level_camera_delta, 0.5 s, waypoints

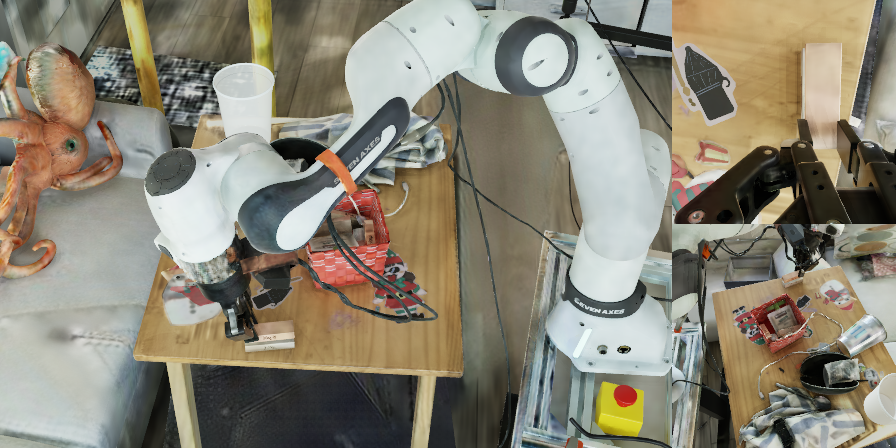R -127 1021 822, 22 97 7, 11 5 -99, 24. Camera 1066, 0 70 72, 100 0 0

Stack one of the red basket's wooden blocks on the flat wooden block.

R500506501506502502476
